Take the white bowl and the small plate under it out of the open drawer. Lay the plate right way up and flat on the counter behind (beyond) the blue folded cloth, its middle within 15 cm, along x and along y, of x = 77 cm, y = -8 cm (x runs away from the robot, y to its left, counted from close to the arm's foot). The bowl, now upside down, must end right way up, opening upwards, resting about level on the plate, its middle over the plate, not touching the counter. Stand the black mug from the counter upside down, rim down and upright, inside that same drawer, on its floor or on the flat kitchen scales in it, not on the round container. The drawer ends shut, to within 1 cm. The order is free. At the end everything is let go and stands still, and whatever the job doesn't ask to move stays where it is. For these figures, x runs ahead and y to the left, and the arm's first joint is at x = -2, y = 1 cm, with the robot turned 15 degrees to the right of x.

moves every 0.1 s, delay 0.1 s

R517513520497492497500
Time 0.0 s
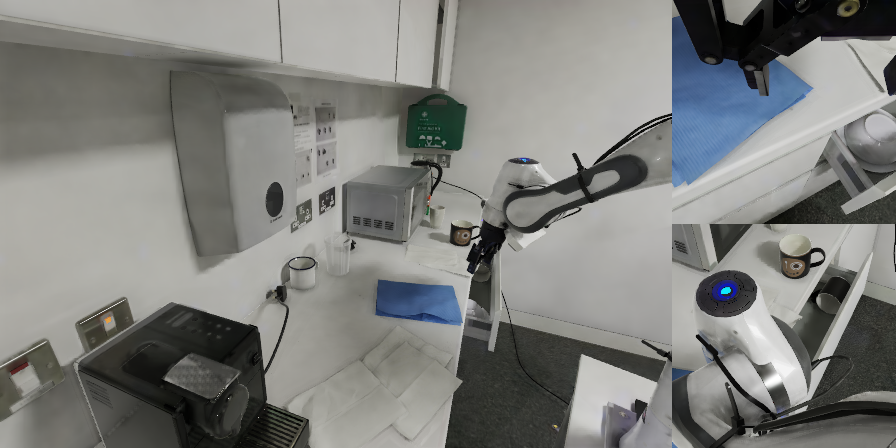C522 R605627466489598519422503438088e673522361

R534525541494484495500
R550536560492478493500
R556542572490475491500
R554546573489475491500
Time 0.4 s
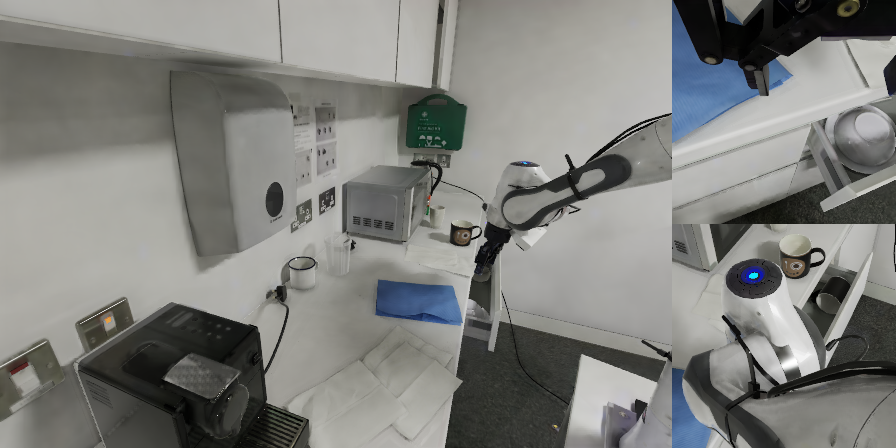C522 R615633475491599514431504427088e670523368

R549548571489475490500
R538551562491478492500
R531554554492482493500
R520559541494488496500
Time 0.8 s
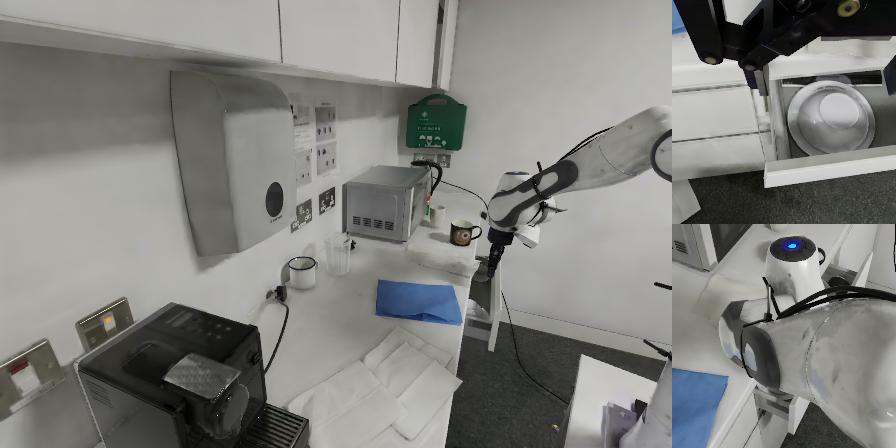C522 R631647493497600505450503414088e658527387

R514562531496492498500
R509564525498496499500
R506564523
R507551517
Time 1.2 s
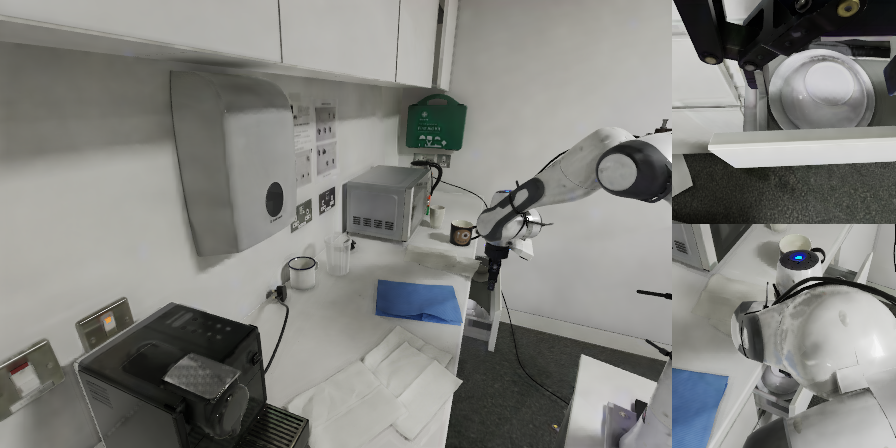C522 R636665500501600500456500410088e650535402

R509537512
R512519507
R513506503
R522498496501499503500
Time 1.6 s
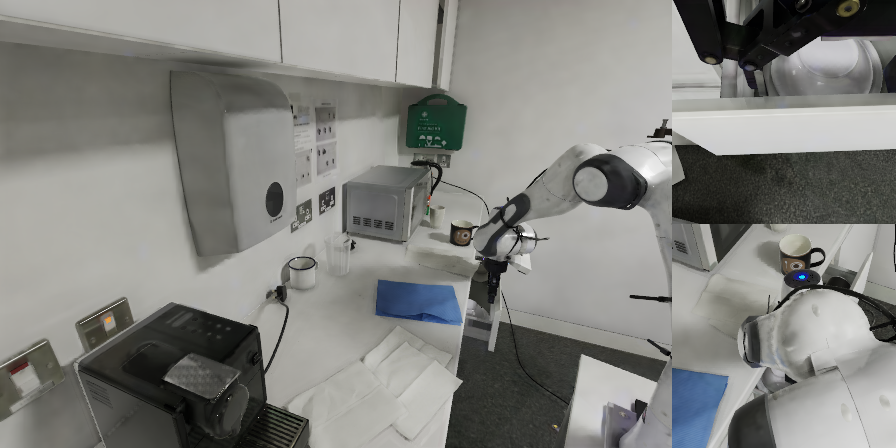C522 R639677502502600499457500410088e647541409

R532497489
R547497480
R559496472
R567496466
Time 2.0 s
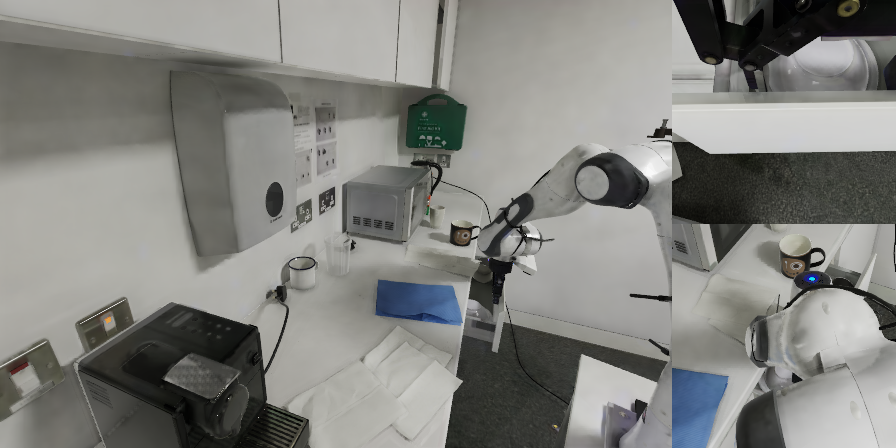C522 R645677502501600500458501409088e649540409

R571496463
R562495466
R551495471
R539494476
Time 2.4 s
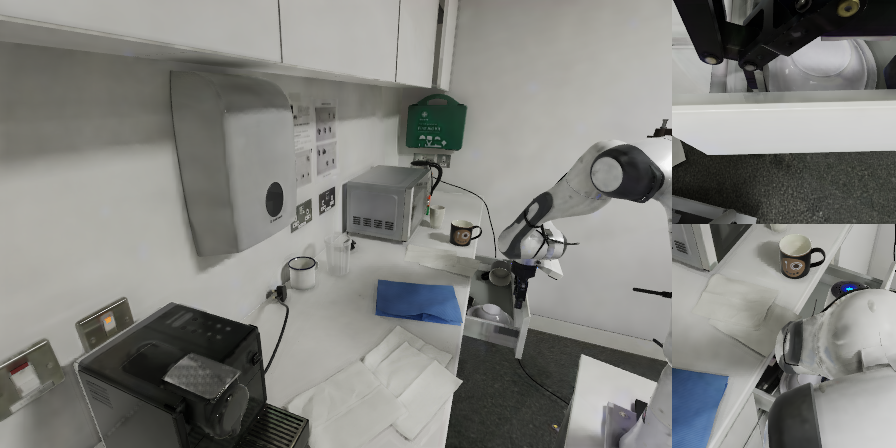C522 R661678495501600499457500410088e655536406

R529494480
R517494486
R509494490
R508494491
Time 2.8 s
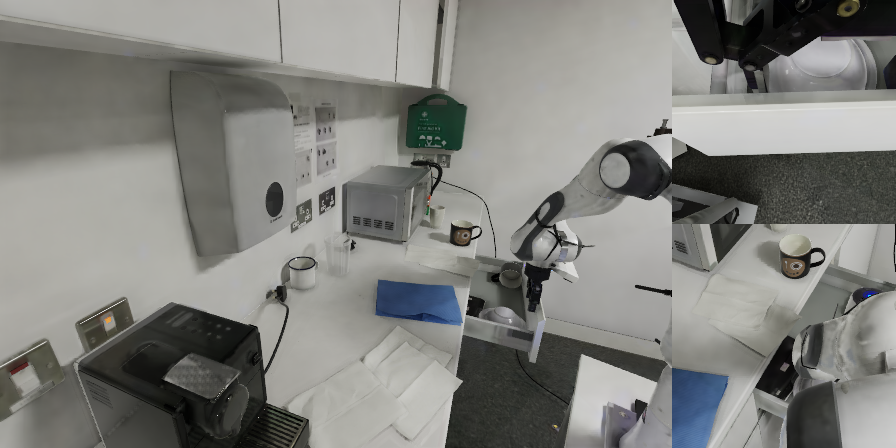C522 R669678491501600499457500410087e658535405

R508494491
R496497500
R485499508
R474503517
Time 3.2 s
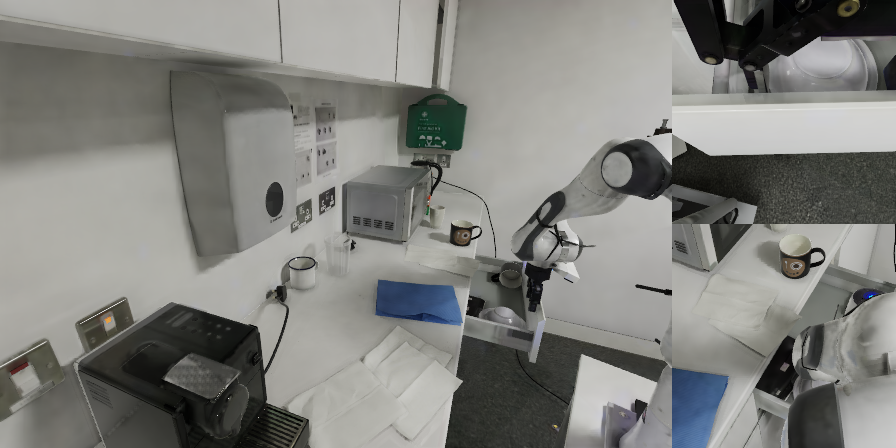C522 R669677491500600500458500409087e658535404

R463505525
R455508533
R453512536
R464513529
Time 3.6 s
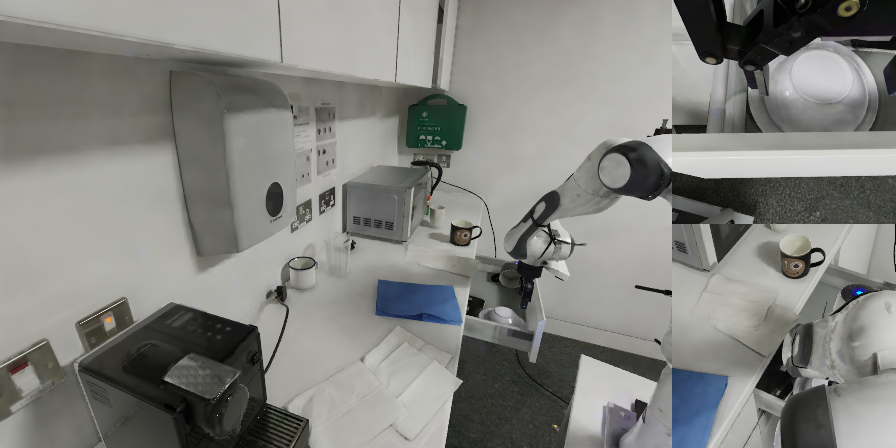C522 R661677495500600502458501409087e657535405

R476512520
R486509513497502500500
R491506509497502500500
R491504507498502501500
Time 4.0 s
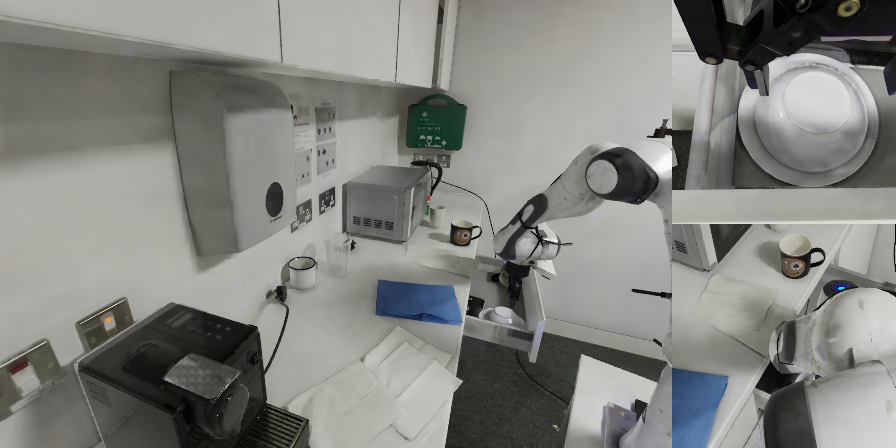C522 R656679499501600502459502409087e654538409

R491504506
R492504505
R493504504
R495503502
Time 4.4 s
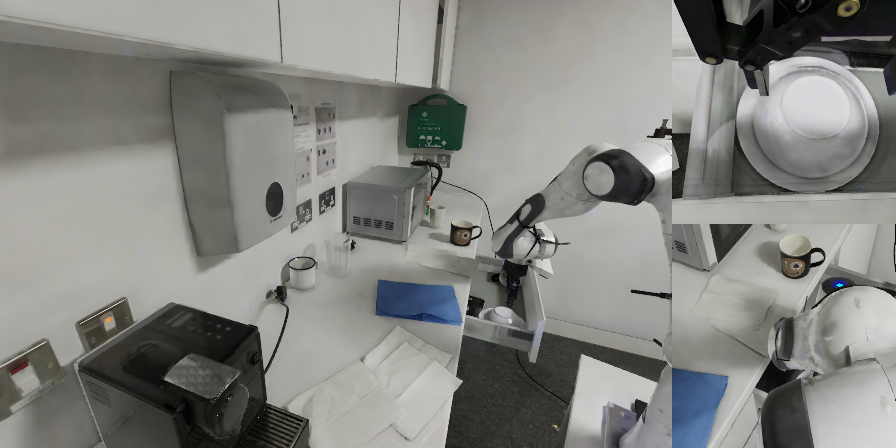C522 R655679500500600500457500409087e653539410

R497502501
hold
hold
R501498499
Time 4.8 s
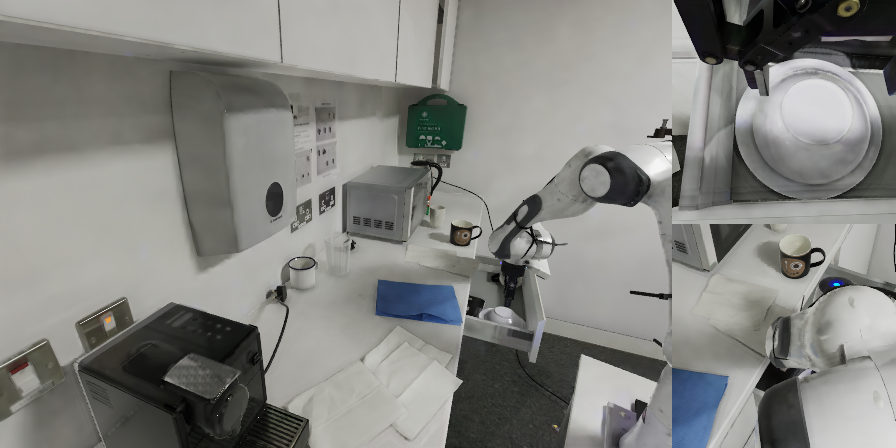C522 R653680501500600500457500410087e652541411

R501498499
R501498499
R501498499
R501498499
R501498499
R501498499
R501498499
R501510499
R502522499
R502532499500499500495
R503539501500499499495
R502537503501498499495
R502532505
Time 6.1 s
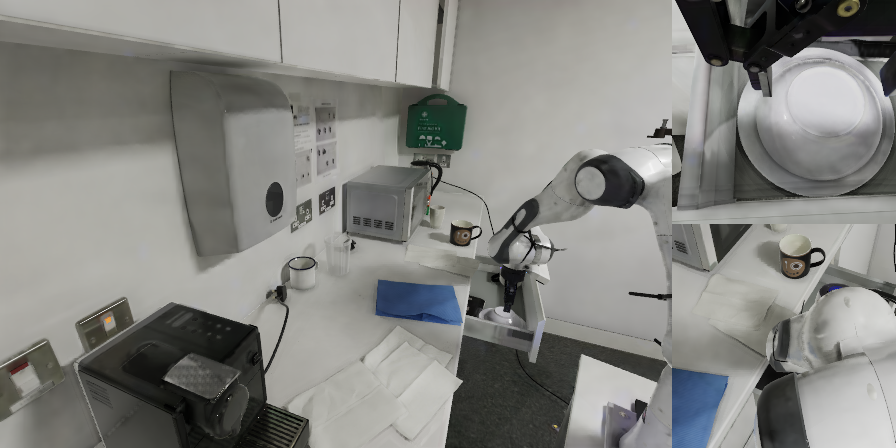C522 R654686500500600498456498410083e652542413

R501522507
R500514508
R500509509502498500460
R500507508502498500460
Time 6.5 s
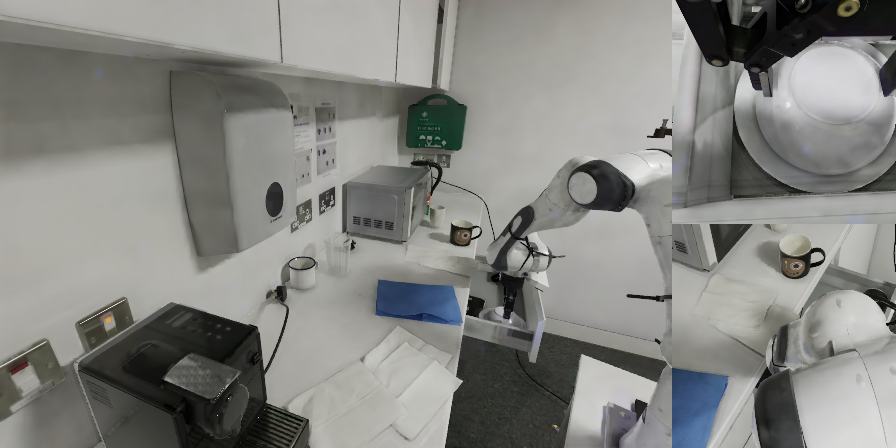C522 R654691499500600498456498410081e651545416

R500507508502498500460
R500507507502498500460
R500497503501498500460
R500488500500499500460
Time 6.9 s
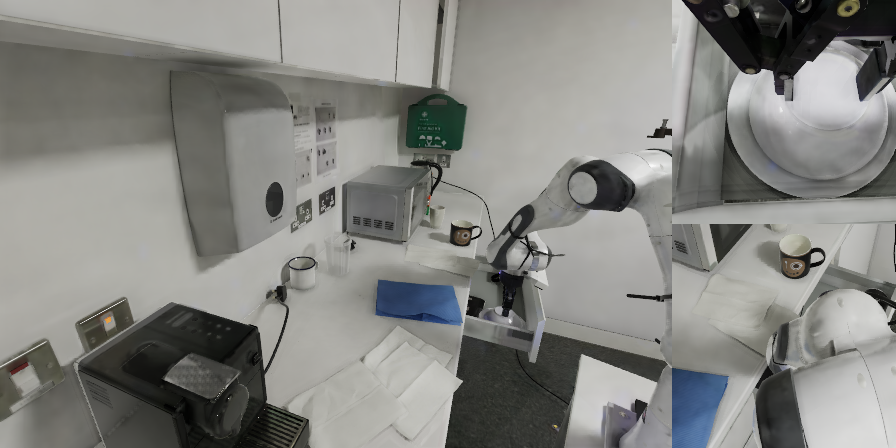C522 R654690501500600500457500410048e651545416

R499465498500499500460
R498441496500499499466
R495417492499499499475
R493400488499501499484
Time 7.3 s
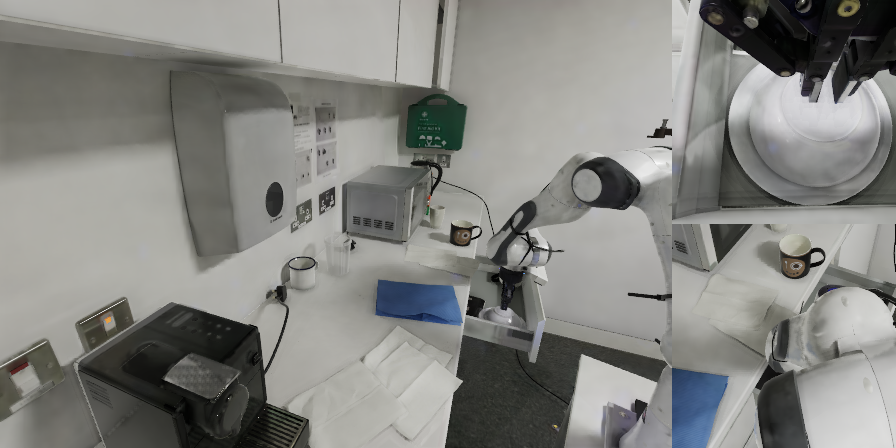C522 R653684503499600501458501409011e652542413

R487395479499502499493
R484397472
R480403464
R478409458
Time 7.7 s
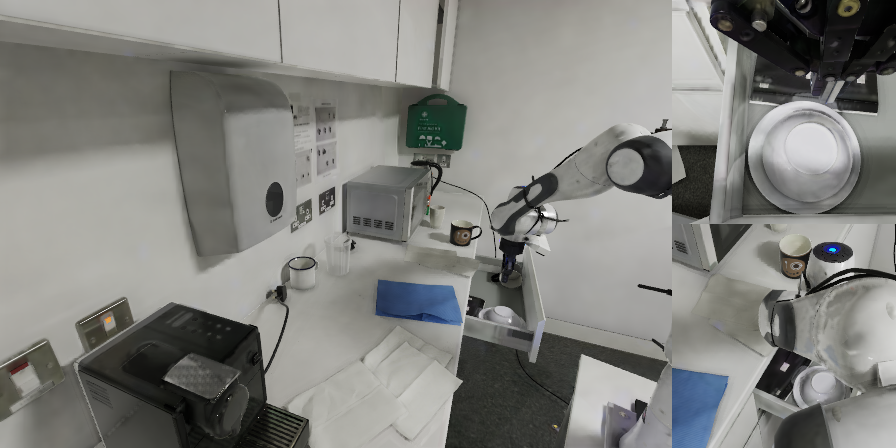C522 R648656502499600501459501409000e657532399

R487437464498502499500
R496463471498502498500
R505486479498502498500
R509499484498502497500
